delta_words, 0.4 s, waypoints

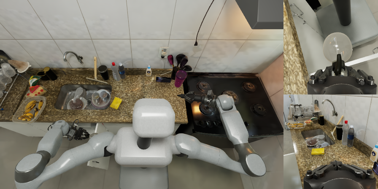R 256 929 526, -82 42 39, 43 0 90, 0. L -457 1169 291, 30 95 7, -35 18 -92, 33. Camera 1275, -1 87 50, 100 1 0

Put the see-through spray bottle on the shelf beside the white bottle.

R right 0 L left 47 down 31 away 19 tipaway 1 ccw 3 tipleft 4 close 33
